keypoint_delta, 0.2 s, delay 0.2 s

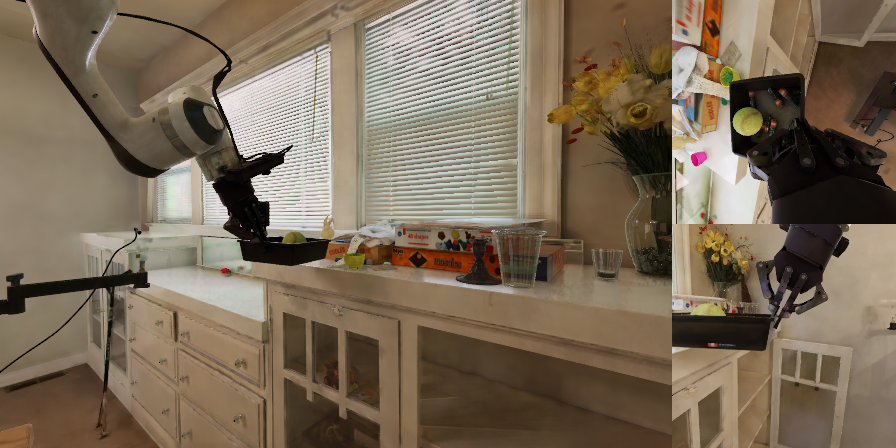R -164 71 732, 38 90 22, -44 38 -81, 9. Camera 152, 0 4 100, 100 1 0

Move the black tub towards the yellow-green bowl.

R462497540502501490510494505
